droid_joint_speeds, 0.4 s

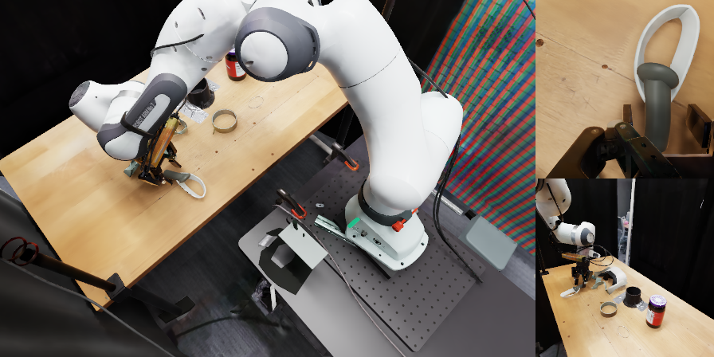R joints 18 45 23 -95 -19 115 18, 456 346 30, -28 -23 -93, -52 85 -5, 55. Camera -88 427 913, 36 -29 -89, -64 -77 -1

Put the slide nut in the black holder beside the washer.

[-0.01, -0.11, 0.04, 0.09, 0.05, -0.19, -0.03, 0.39]
